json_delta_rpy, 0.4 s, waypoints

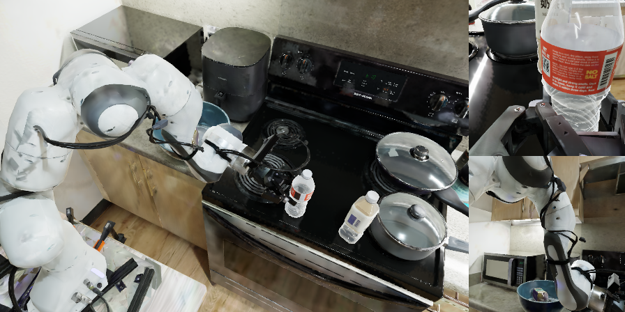R 439 -512 68, -13 -96 -24, -99 13 -1, 51. Camera -129 -550 853, 60 27 -75, 42 -91 1

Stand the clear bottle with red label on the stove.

{"arm": {"position": {"x": 3.8, "y": 0.5, "z": -6.8}, "rotation": {"roll": 0.3, "pitch": -0.3, "yaw": 0.3}, "grip": 0.12}}
